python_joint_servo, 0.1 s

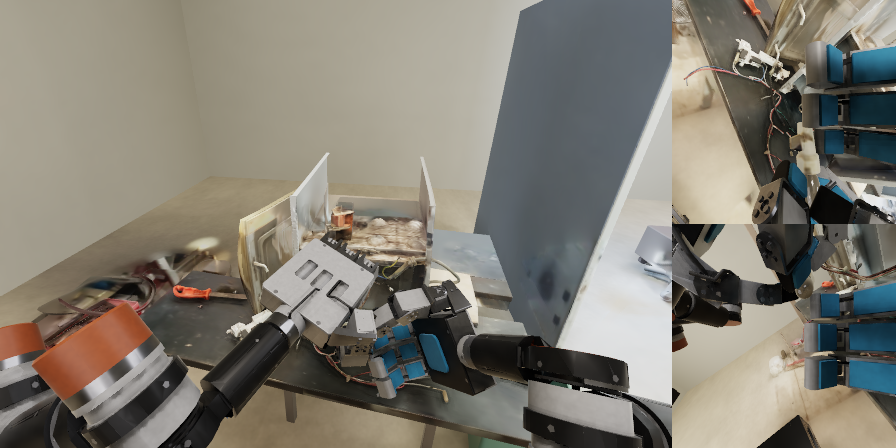R joints 163 -104 23 99 24 -109 -30, 491 -36 144, -24 96 -12, -28 5 96, 7, tips -98 -73 130, -89 -96 125, -56 -99 109, -31 -114 104. L joints -152 -104 -28 103 18 -70 147, 509 -10 158, 33 15 -93, 94 -3 33, 5, tips -99 70 133, -91 102 127, -52 93 100, -25 106 88. Torso joints 350. Base. Camera 117 0 525, 90 1 -43, 1 -100 1
right.servo_j([2.845, -1.813, 0.403, 1.735, 0.419, -1.908, -0.523])
right.gripper.move(0.007)
right.move_thumb(-0.098, -0.073, 0.130)
right.move_index(-0.089, -0.096, 0.125)
right.move_middle(-0.056, -0.099, 0.109)
right.move_ring(-0.031, -0.114, 0.104)
left.servo_j([-2.651, -1.810, -0.493, 1.796, 0.310, -1.227, 2.561])
left.gripper.move(0.005)
left.move_thumb(-0.099, 0.070, 0.133)
left.move_index(-0.091, 0.102, 0.127)
left.move_middle(-0.052, 0.093, 0.100)
left.move_ring(-0.025, 0.106, 0.088)
torso.move(0.350)
base.move(0.000, 0.000, 0.000)

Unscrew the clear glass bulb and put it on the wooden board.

right.servo_j([2.852, -1.813, 0.303, 1.762, 0.322, -1.932, -0.521])
right.gripper.move(0.006)
right.move_ring(-0.031, -0.113, 0.103)
left.servo_j([-2.651, -1.810, -0.493, 1.796, 0.310, -1.228, 2.563])
left.gripper.move(0.004)
left.move_index(-0.091, 0.103, 0.128)
left.move_middle(-0.051, 0.093, 0.100)
left.move_ring(-0.025, 0.105, 0.087)
